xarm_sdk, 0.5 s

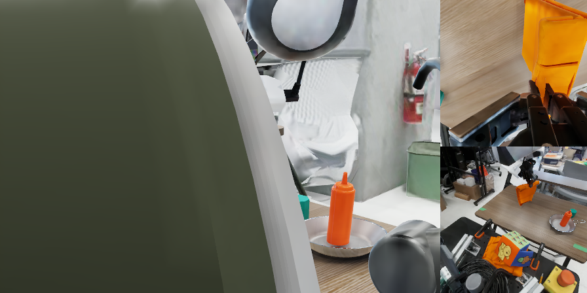R 649 86 151, 36 -15 -92, 44 90 2, 10. Camera -3 577 370, 75 -63 -23, -64 -77 0
arm.set_servo_cartesian([649.3, 85.7, 150.8, 178.6, 22.8, 153.5])
arm.set_gripper_position(92)

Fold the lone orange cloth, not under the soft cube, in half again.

arm.set_servo_cartesian([624.8, 80.0, 172.5, 180.0, 22.0, 154.1])
arm.set_gripper_position(3)
